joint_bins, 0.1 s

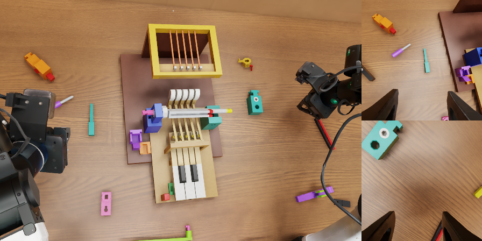R joints -13 113 95 -65 -4 -56, 406 -336 133, 18 3 -98, 68 -73 10, 49. L joints 24 69 69 -59 25 21, 293 298 252, 59 -20 -78, -14 -98 15, 49. Camera 140 206 860, 27 -23 -93, -6 -97 23

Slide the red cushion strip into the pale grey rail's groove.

118 132 131 124 130 130 134 128 128 128 128 128 128 133
